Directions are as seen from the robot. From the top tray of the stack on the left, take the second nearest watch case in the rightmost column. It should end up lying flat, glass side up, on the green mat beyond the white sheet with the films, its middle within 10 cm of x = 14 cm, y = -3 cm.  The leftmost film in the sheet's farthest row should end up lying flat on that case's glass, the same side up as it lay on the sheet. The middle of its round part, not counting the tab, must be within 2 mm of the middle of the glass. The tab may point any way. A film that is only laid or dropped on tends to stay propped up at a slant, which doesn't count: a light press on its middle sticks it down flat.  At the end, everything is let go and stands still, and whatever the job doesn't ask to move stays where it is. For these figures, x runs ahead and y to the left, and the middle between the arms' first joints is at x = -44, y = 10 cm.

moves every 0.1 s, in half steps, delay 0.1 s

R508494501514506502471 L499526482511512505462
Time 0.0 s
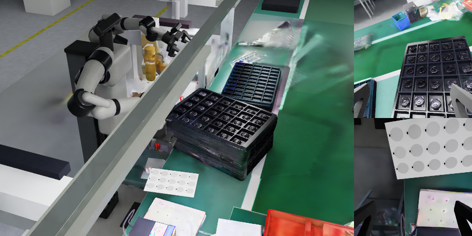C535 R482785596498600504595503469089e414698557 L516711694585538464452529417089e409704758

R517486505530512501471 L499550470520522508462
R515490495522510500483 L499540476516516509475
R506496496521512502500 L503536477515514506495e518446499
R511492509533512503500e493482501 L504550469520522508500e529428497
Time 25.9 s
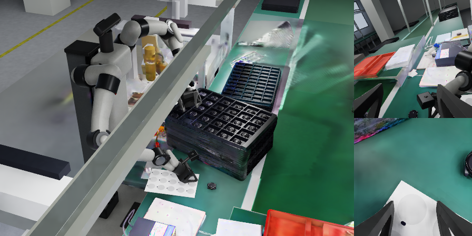C535 R521831605567570524536498407048e424748569 L515756637500500400406535500059e488703739

R493504506
R493504506
R493504506
R494504504
R497504503
R497504501
R497502501
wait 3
R497502501500498500495
R497502501500498500495
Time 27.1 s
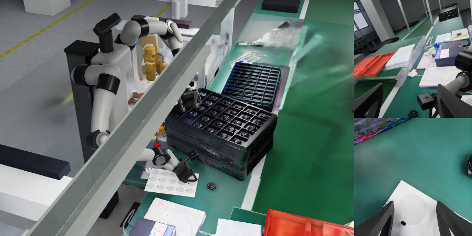C535 R521832606566571525537499407047e424748569 L515756637500500400406535500059e488703739

R500500500500500500492
R500498500500500500492
R501498498500500500492
R502498496500500500492
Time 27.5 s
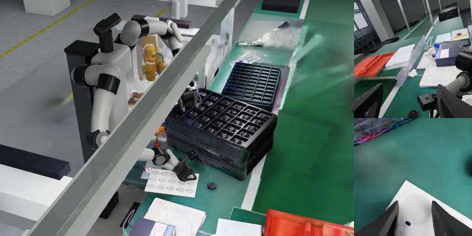C535 R521832607566570526538499407036e424748569 L515756637500500400406535500059e488703739

R503498497500500500492
R503498497500500500492
R503498497498500499492
R502500496498500499495
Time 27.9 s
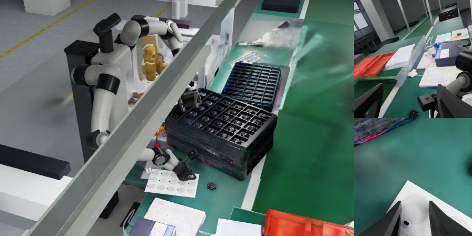C535 R521832607566570526538500407031e424748569 L515756637500500400406535500059e488703739

R501500498500500500495
R501500498500502500506
hold
hold
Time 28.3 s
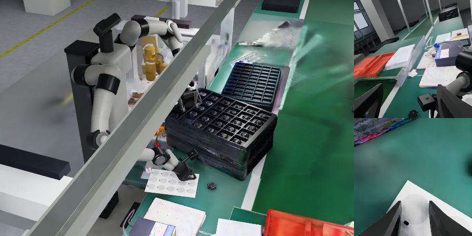C535 R521832607566570526538500407031e424748569 L515756637500500400406535500059e488703739

hold
R505484498
R510470496
R522446494
R536424486499504497500
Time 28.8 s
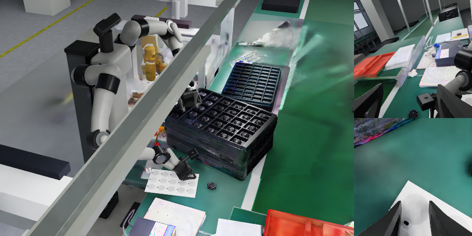C535 R521829607564572527538501407031e424747568 L515756637500500400406535500059e488703739

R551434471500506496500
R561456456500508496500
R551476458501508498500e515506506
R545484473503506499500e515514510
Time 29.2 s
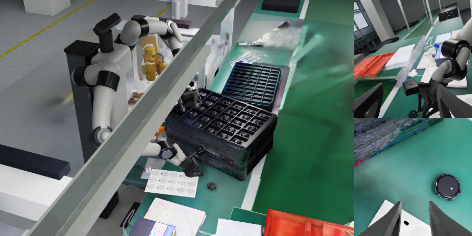C535 R530820599566572521533498406031e427743567 L515756637500500400406535500059e488703739

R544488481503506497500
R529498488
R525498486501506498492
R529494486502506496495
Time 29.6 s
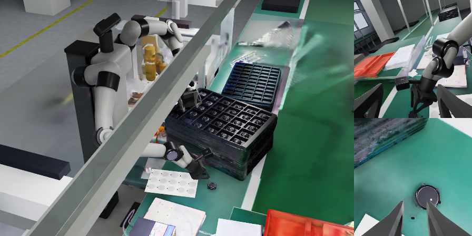C535 R536819593567572519528499404023e430745568 L515756637500500400406535500059e488703739

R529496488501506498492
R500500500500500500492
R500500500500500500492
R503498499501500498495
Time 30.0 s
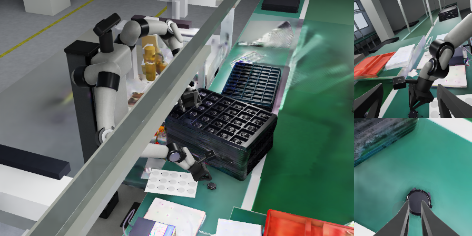C535 R539820591567572517525499403011e432746569 L515756637500500400406535500059e488703739

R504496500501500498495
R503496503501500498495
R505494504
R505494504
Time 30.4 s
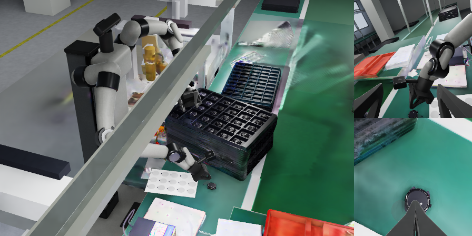C535 R538820591567572517525499403000e431746569 L515756637500500400406535500059e488703739

R506494502
R504494502
R501498507501516498540
R499500513501530498540
R493506527503536499535
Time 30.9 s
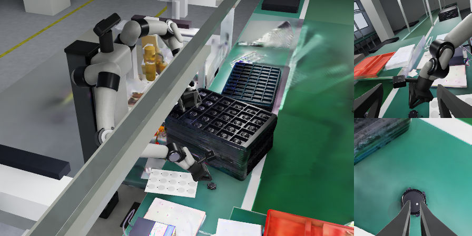C535 R539819589570571508515498401031e430750573 L515756637500500400406535500059e488703739

R491510533503536499515
R492512525502538501505e450644629
R491516529504538500500
R482528544510522502500
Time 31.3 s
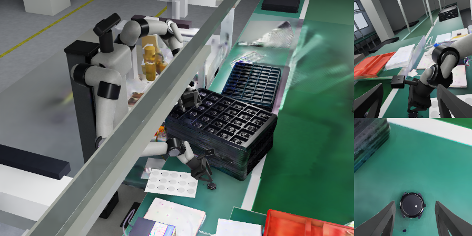C535 R539819591571569488487496401045e426766587 L515756637500500400406535500059e488703739

R487524538508518501500e489546591
R498508499498524499500e498540594
R506502507503526497500
R501512524506518500500
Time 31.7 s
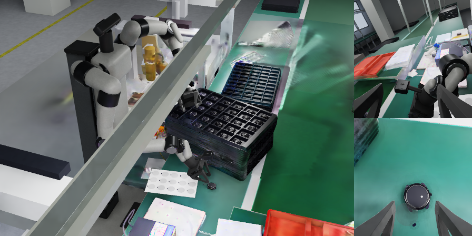C535 R537823595569570481474499403045e424777606 L515756637500500400406535500059e488703739

R497512507502516501500
R497510497500518500500
R497512503500514500500
R498508506502508501500
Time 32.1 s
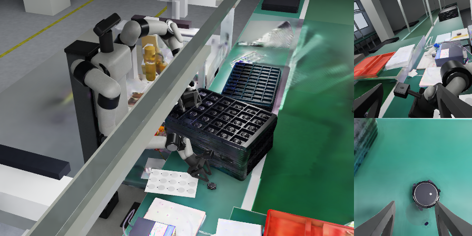C535 R537824596566570475465500406045e425779616 L515756637500500400406535500059e488703739

Re501502518
R500498496
hold
hold
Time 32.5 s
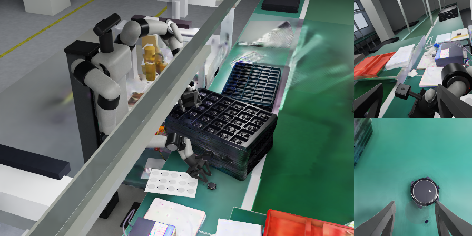C535 R537825595566570473463499407045e426779619 L515756637500500400406535500059e488703739

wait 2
R499510502
R497520501
R497518497
R496518494e500502532
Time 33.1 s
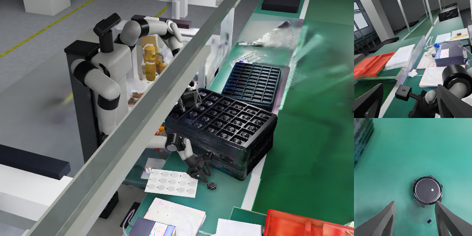C535 R537827596566571474463500407045e425779621 L515756637500500400406535500059e488703739

R500514496e502502542
R499512502
R501508503
R503506499
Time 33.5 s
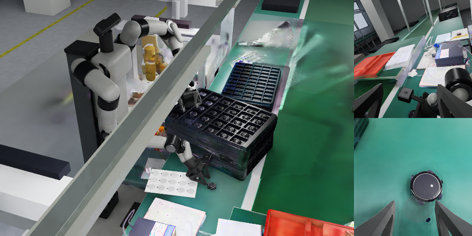C535 R536829595566570473463500407045e426780625 L515756637500500400406535500059e488703739

R501508498
R502508496
R502508496
R502504496
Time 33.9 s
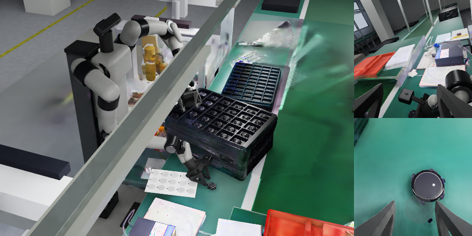C535 R536831596566571474463500407045e426780625 L515756637500500400406535500059e488703739

R504500495
R504498495
R502500496
hold
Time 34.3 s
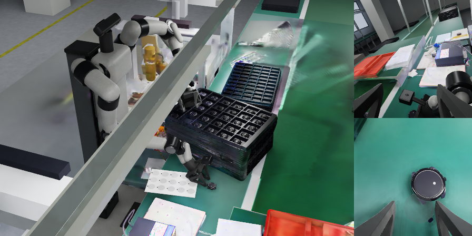C535 R536832596565571474463500407045e426780625 L515756637500500400406535500059e488703739

R502498496
hold
hold
R501500498498500499495
R501500498500500500495
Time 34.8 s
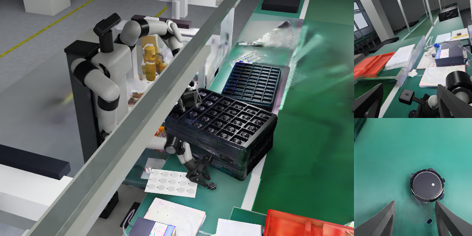C535 R536831595566570473463499407044e426780625 L515756637500500400406535500059e488703739

R500500500500500500492
R499502502500500500492
R499500502500500500492
R500500500500500500495
